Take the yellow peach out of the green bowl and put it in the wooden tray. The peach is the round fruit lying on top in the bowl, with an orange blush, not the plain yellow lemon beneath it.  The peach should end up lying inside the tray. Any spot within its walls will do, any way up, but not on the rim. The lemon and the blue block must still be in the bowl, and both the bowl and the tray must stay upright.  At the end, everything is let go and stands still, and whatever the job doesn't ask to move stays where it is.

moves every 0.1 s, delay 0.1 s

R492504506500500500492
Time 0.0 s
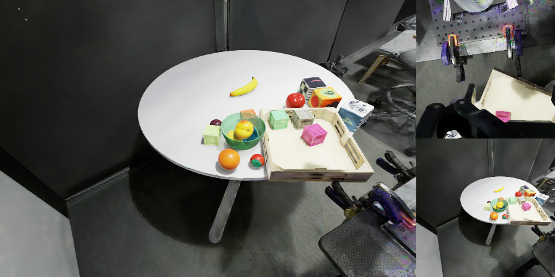C545 R592546319520597489405517473089e650462232

R484508513500500501492
R474513522501500501494
R466516527501501502500
R467514526
R464513528
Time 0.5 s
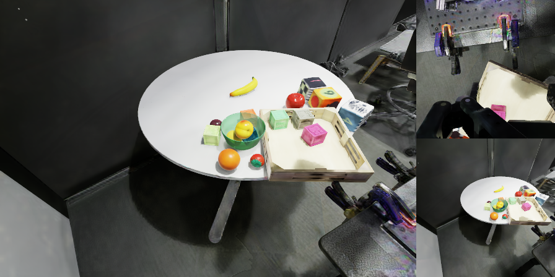C545 R586550324519598492405516472080e646458237

R462513530499502502500
R459514533500502503500
R467511526500502502500
R467511527500503502500
R465512528500503503500
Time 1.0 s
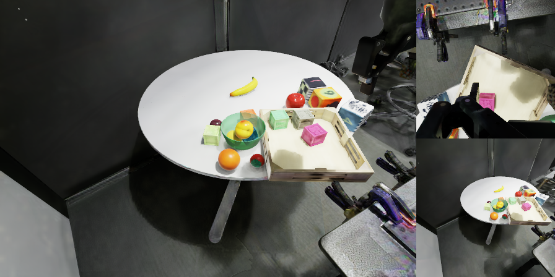C545 R575556333516598492405514473081e638452251

R461513532501502503500
R469511527501502502500
R468512528501502502500
R467513531502502502500
R464514535502502502500
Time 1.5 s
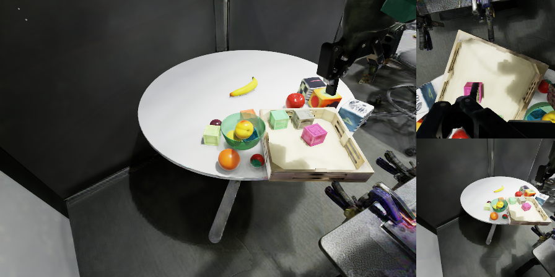C545 R564561342512599493404509474081e630449263

R471511529
R469513530502501501500
R467514533502501502500
R463515535503501503500
R470512529502502502500
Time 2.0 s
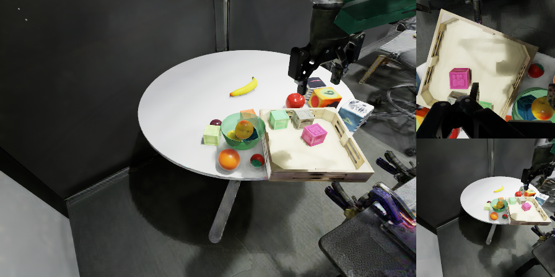C545 R553566351508600495404507474081e624449276

R469513530502502502500
R467514532502502502500
R463515536503501502500
R470513530
R469516530502501502500
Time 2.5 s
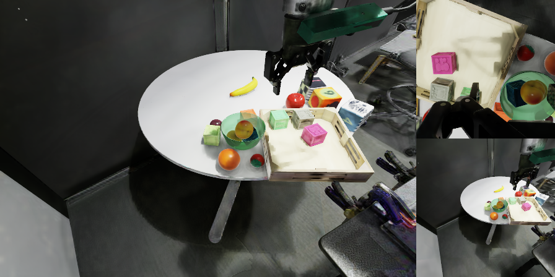C545 R543571360505600497403504475081e618451288

R467518531502502502500
R463520534502502502500
R469516528
R469520528501501502500
R468523528
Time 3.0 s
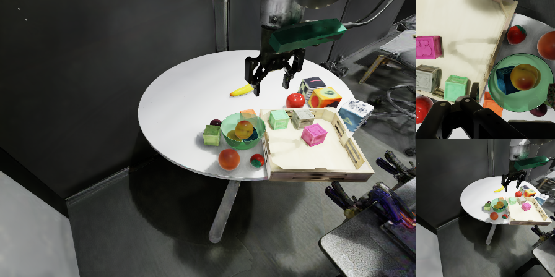C545 R533578369502600498403502475081e612456301

R466526529502501502500
R471522524
R475524522
R480523520
R483522519
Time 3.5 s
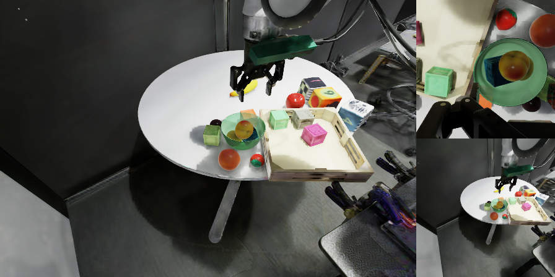C545 R525587375500600498403500475081e607462312

R485520517
R488515515
R490513512
R492510511503501500500
R494509510503501500500
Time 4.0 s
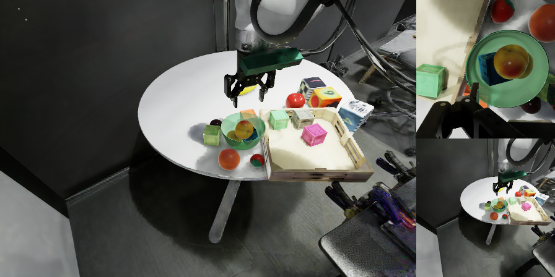C545 R521594378500600497403499475081e604467317

R495509509503501500500
R496509509
R496509509
R496507508
R496504508
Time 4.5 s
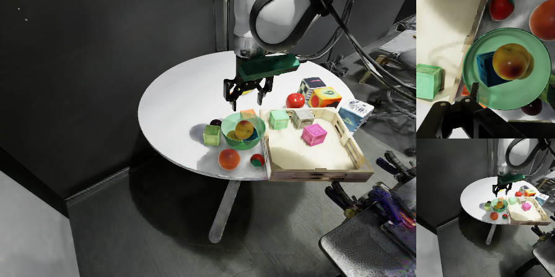C545 R521597379499600498403499475081e602469319

R497501508
R497500508
R497499508503501499500
R497500506
R498500504
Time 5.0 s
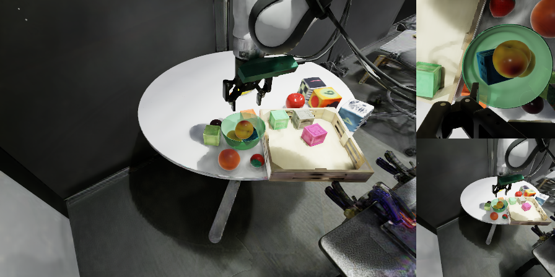C545 R520598380500600499403500476081e602470319

R499501502
hold
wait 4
R499508491
R499517484
R499529481
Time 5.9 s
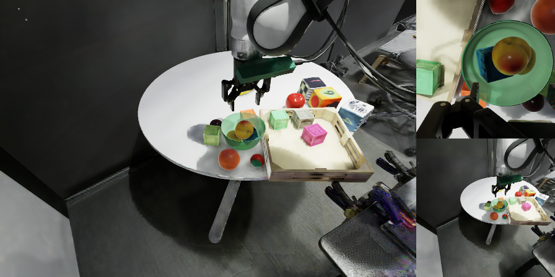C545 R520598381500600500403500476081e601470319

R500536482
R502535486
R503531491
R503524495
R503518497
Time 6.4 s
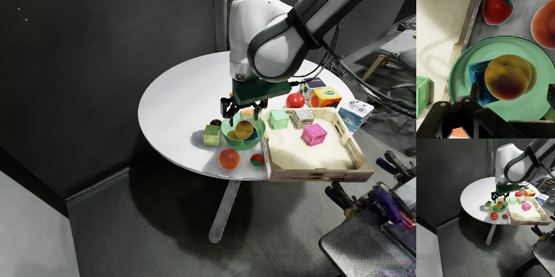C545 R518610375500600500403500476081e597474322

R503514498
R503511498
R502509499
R502509499
R501509499
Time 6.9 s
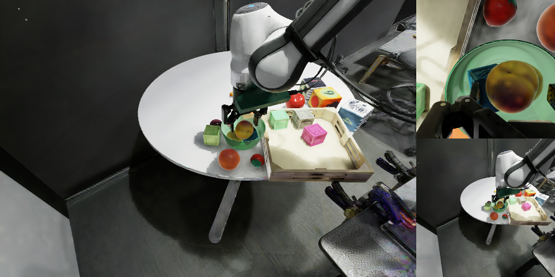C545 R519616375500600500403500476081e596477324

R501509499
R501506499
R501504499
hold
hold
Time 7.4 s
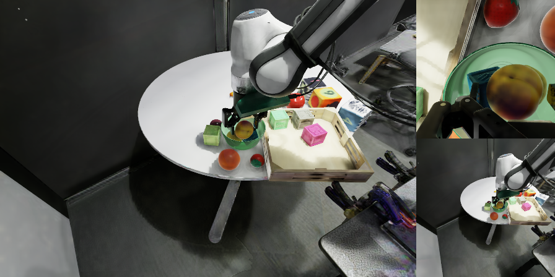C545 R519618375500600500403500476081e595478324

hold
hold
R500499499500500500460
R501500499500500500460
R501500499500500500460
R501499500500500500460
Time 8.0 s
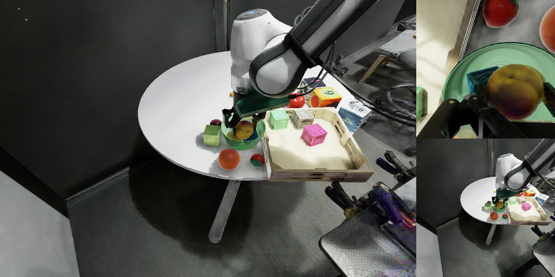C545 R519618375500600500403500476065e595478324

R501499500500500500460
R501500499500500500460
R501499499500500500460
R501499499500500500460
hold
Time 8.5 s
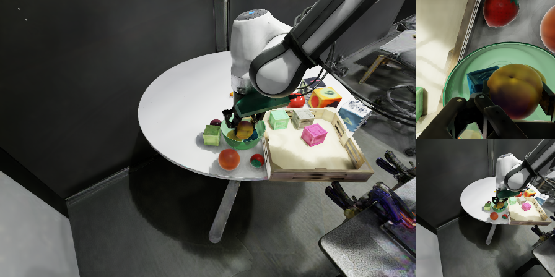C545 R519618375500600500403500476058e595478324

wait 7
R501489499
R501479500
R504463498
R508450496
R523453489498503499490
R536460483497505499490
R546469479496505499490
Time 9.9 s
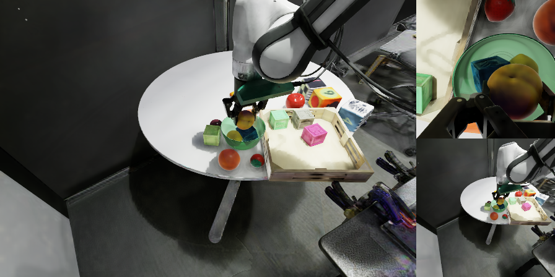C545 R520607376499600503403500478058e599471319

R551481477496506499490
R552488476496506500490
R551492476497506501490
R537494480498504501490
R536497481498504501490
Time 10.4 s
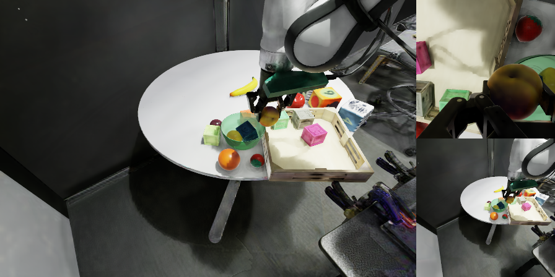C545 R538602370502600502401502487058e607462311

R537498482498505502490
R541500482498507502490
R533499486499505502490
R530508488499504502490
R527517489499504502490
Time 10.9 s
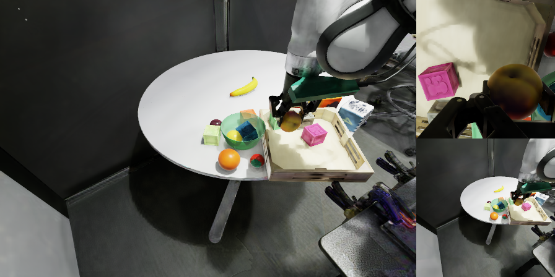C545 R552603364502600501400502494058e612457305

R528527488499505502490
R521522492499505502490
R513529495499504501490
R504534500
R500539502
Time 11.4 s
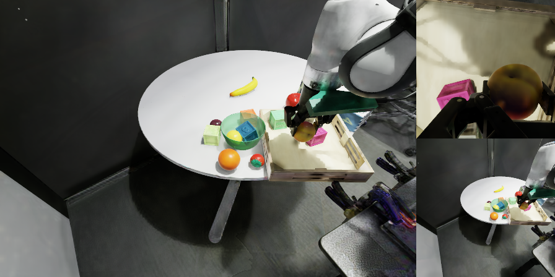C545 R561611360501600501400501500058e613457306

R497533502
R495531503
R493527505
R492524507
R492522507
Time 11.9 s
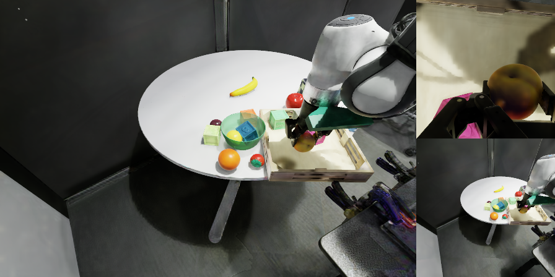C545 R563620358500600500400500501058e610462313

R492520508
R492515508
R492513508
R492513508
R493514508
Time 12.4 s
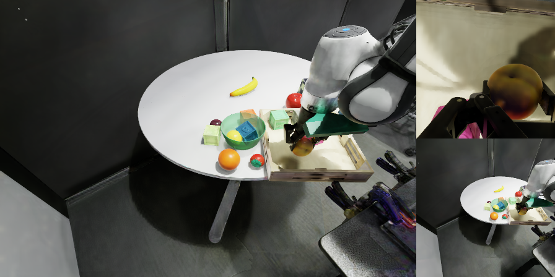C545 R563626358500600500400500501058e607465316

R493515508
R493514507
R493511507
R493508507
R493506508
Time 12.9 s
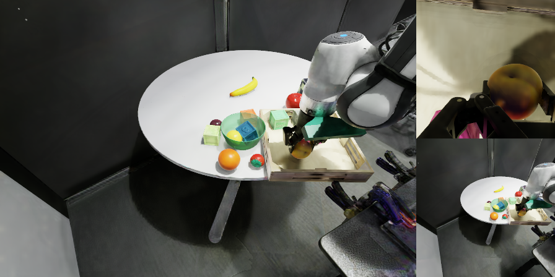C545 R563628358500600500400500501058e606467318

R493505508
R493506508
R495506506
R497505504
R499503501
